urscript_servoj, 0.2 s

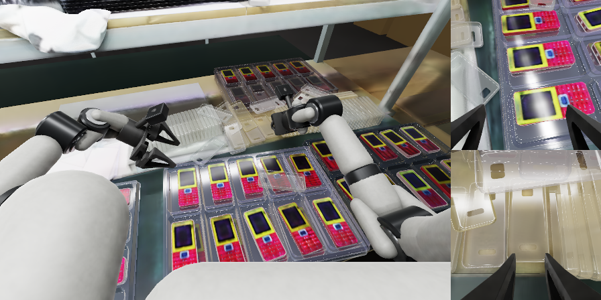R joints -15 13 -13 -103 21 65 2, 641 -112 61, 66 22 -72, 31 -95 0, 27. L joints 4 66 8 -123 24 13 -79, 460 194 117, 2 -77 -64, -100 -2 -1, 75. Torso joints 562. Base. Camera 65 59 535, 70 0 -72, 0 -100 0
servoj([-0.2557, 0.2246, -0.2311, -1.8007, 0.3607, 1.1286, 0.0285]) # right
rq_move(178) # right
servoj([0.0637, 1.1437, 0.1414, -2.1463, 0.4136, 0.2276, -1.3701]) # left
rq_move(43) # left
set_torso([0.562])
set_base([0.000, 0.000, 0.0000])

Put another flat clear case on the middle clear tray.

servoj([-0.2557, 0.2175, -0.2366, -1.7733, 0.3525, 1.1123, 0.0225]) # right
set_base([0.000, 0.000, -0.0002])
